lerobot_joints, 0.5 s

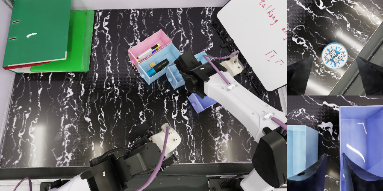R joints 27 115 84 -57 47 89, 385 -227 74, 36 -64 -67, -89 -46 -5, 27. L joints -67 78 51 -21 -8 -9, 155 -5 119, 39 -56 -73, -82 -57 0, 84. Camera 141 26 762, 27 0 -96, -2 -100 -1
{"right_j1.pos": 27.1, "right_j2.pos": 114.7, "right_j3.pos": 83.9, "right_j4.pos": -56.7, "right_j5.pos": 47.2, "right_j6.pos": 89.2, "right_grip.pos": 33, "left_j1.pos": -66.6, "left_j2.pos": 77.8, "left_j3.pos": 51.4, "left_j4.pos": -21.2, "left_j5.pos": -7.7, "left_j6.pos": -8.6, "left_grip.pos": 100}

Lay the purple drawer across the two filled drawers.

{"right_j1.pos": 27.3, "right_j2.pos": 115.6, "right_j3.pos": 81.9, "right_j4.pos": -56.0, "right_j5.pos": 47.2, "right_j6.pos": 88.6, "right_grip.pos": 0, "left_j1.pos": -66.6, "left_j2.pos": 77.8, "left_j3.pos": 51.4, "left_j4.pos": -21.2, "left_j5.pos": -7.7, "left_j6.pos": -8.6, "left_grip.pos": 99}
